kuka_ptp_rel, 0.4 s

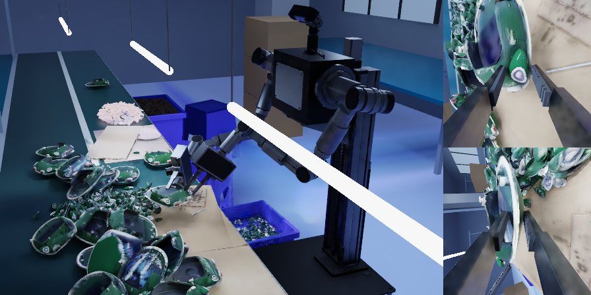R joints 116 -100 -79 -58 58 54 4, 548 -62 80, 60 73 -34, -21 -27 -94, 19. L joints -100 -115 150 -86 36 87 27, 488 25 106, 65 -8 -75, -76 -15 -64, 32. Camera 947 1614 874, -32 -88 -34, -94 34 0

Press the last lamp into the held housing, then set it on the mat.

R: GRIP(0.0)
L: PTP_REL {A1 1.46, A2 -0.64, A3 2.80, A4 -6.15, A5 1.42, A6 6.23, A7 1.80}
L: GRIP(31.1)
